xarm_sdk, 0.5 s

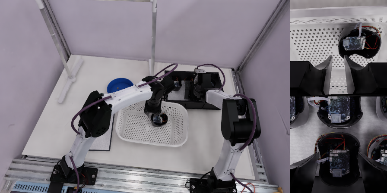R 477 -243 44, 67 5 -74, 8 -100 0, 67. L 305 -13 90, 25 1 -97, -7 -100 -3, 22. Camera -128 1 874, 56 3 -83, 9 -100 3
right.set_servo_cartesian([477.1, -243.4, 43.8, 179.9, -42.2, 4.4])
right.set_gripper_position(664)
left.set_servo_cartesian([305.0, -13.2, 89.9, -178.5, -14.6, -4.5])
left.set_gripper_position(214)

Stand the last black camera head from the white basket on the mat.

right.set_servo_cartesian([477.4, -243.5, 51.2, 179.9, -43.0, 4.3])
right.set_gripper_position(815)
left.set_servo_cartesian([310.6, -14.3, 70.4, -179.1, -15.2, -4.4])
left.set_gripper_position(204)
